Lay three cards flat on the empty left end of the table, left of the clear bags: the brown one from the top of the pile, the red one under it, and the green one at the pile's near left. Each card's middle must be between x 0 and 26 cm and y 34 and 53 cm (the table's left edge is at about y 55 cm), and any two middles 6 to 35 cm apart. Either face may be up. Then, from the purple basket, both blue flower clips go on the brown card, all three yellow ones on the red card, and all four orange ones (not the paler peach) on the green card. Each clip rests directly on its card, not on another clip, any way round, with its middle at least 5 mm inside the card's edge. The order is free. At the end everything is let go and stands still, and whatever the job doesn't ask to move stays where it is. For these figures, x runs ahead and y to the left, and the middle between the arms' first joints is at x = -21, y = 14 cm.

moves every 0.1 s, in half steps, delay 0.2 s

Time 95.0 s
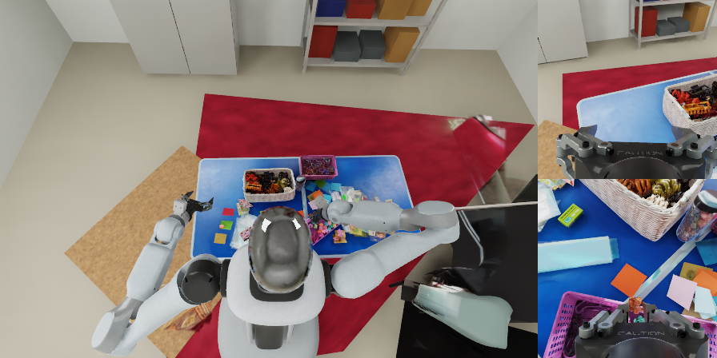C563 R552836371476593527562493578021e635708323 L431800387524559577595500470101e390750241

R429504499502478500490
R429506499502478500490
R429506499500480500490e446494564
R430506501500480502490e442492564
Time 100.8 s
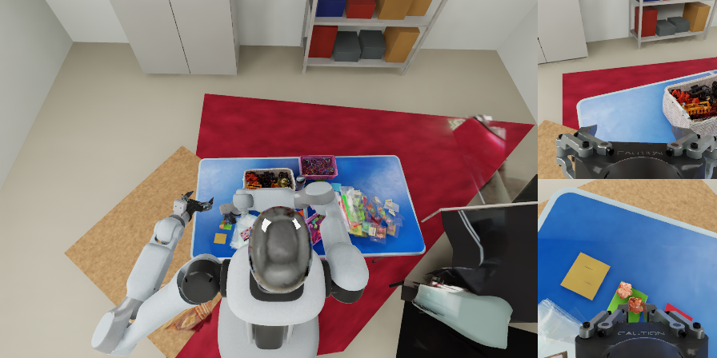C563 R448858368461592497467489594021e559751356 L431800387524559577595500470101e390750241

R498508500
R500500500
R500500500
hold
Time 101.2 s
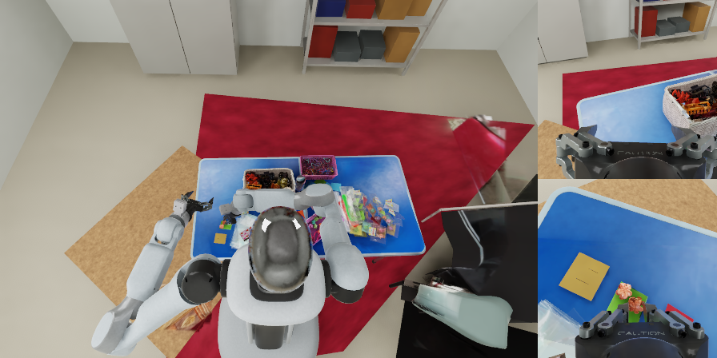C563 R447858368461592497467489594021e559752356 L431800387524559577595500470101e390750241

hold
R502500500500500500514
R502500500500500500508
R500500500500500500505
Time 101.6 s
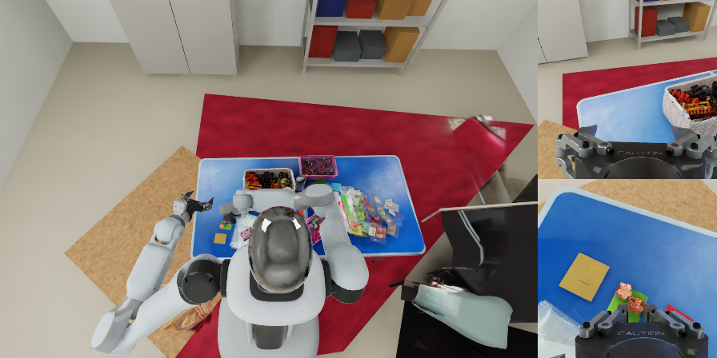C563 R447858368461592497467489594022e559752356 L431800387524559577595500470101e390750241

hold
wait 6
R520462501
R539422503
R557412505500514500500
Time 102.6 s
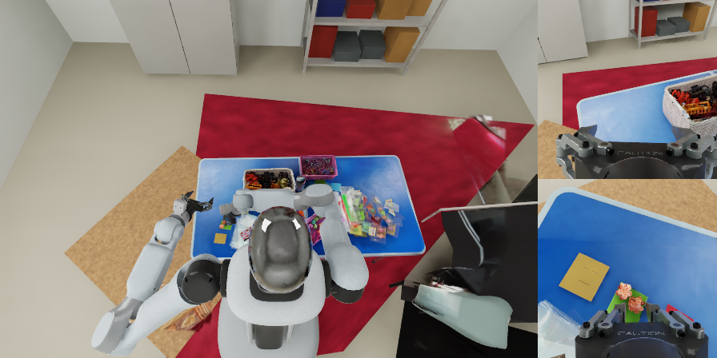C563 R449857367461592497467490594028e562750356 L431800387524559577595500470101e390750241

R566422493498528500500
R570440483496530501500
R576446496501528496500e542378529
R574464494501526496500e544414510
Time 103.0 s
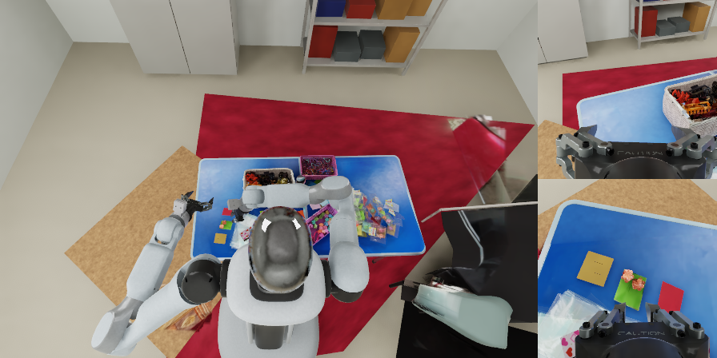C563 R464840368461592503488492599028e576736360 L431800387524559577595500470101e390750241

R567472491500522498500
R567480489498522498500
R565482491498524498500e551468489
R565488491498522498500e549472487
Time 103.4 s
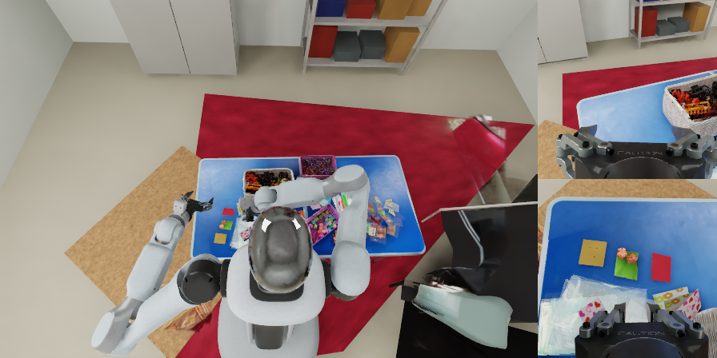C563 R477835368463593509505493600028e585723361 L431800387524559577595500470101e390750241

R570494493498522498500
R569498491498522498500
R565502487498522500500e548482480
R565504487496522501500e542476482
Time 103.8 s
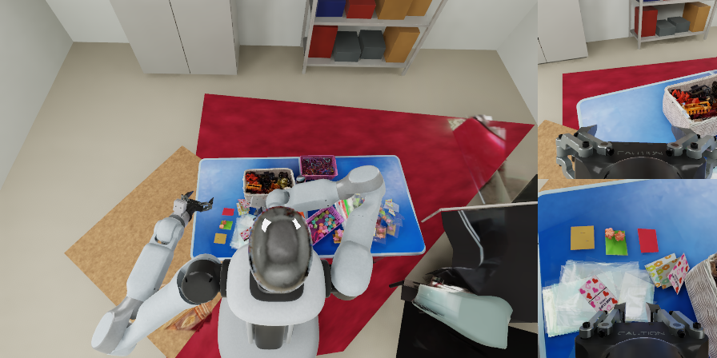C563 R491833367467593514522493597028e596720358 L431800387524559577595500470101e390750241

R570504493498522498500
R570502495498524498500
R567504489498524498500e539480477
R567506489498522498500e534472479
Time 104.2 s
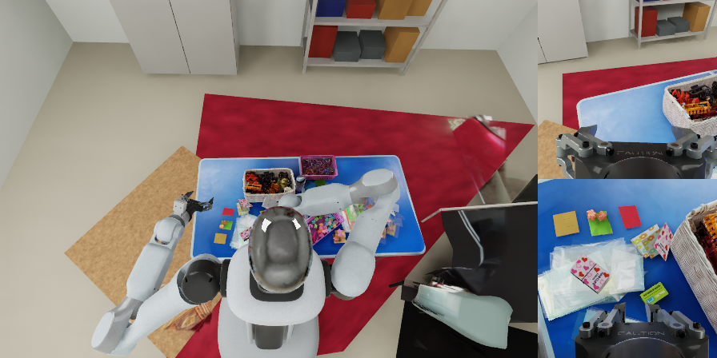C563 R505834367470594518539495592028e606717353 L431800387524559577595500470101e390750241

R568504493498520498500
R570504495498522498500
R568504493498522498500e536476471
R568502493498522498500e533472471
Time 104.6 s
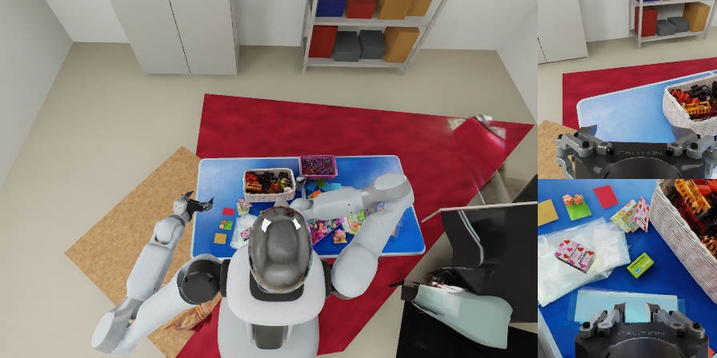C563 R519835365474594521554496584028e615713347 L431800387524559577595500470101e390750241

R570502497498520498500
R570502495498522498500
R568502493498524498500
R566502493498524500500
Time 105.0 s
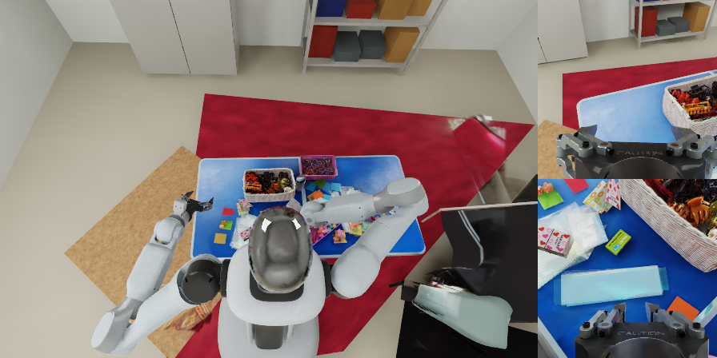C563 R533836365479595523566497575028e623710339 L431800387524559577595500470101e390750241

R568502495498526500500
R570502495498526498500e532488455
R566500495498526498500e530488456
R568500495498528498500
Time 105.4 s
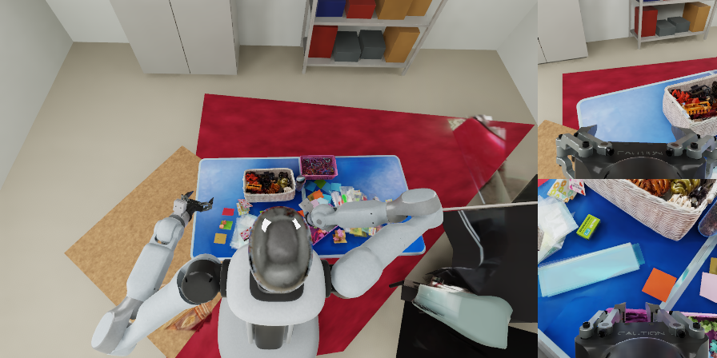C563 R547836363483595525579498561028e632709329 L431800387524559577595500470101e390750241

R568500495498528498500
R568500495498526498500
R568498497498526498500
R568504497498528498500
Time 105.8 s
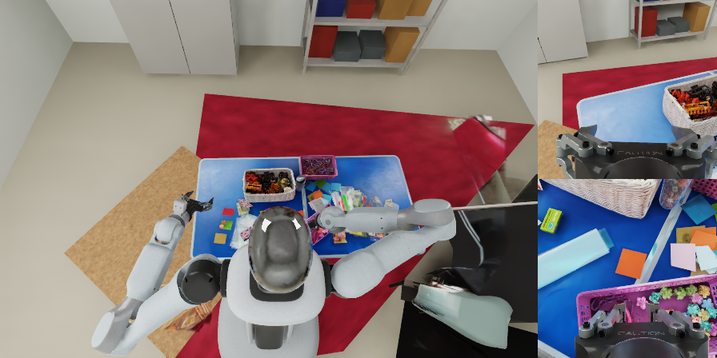C563 R563836362491596526591497542028e638708318 L431800387524559577595500470101e390750241

R567510501498528498500
R549530506498518500500
R530540512500508500500
R523540507
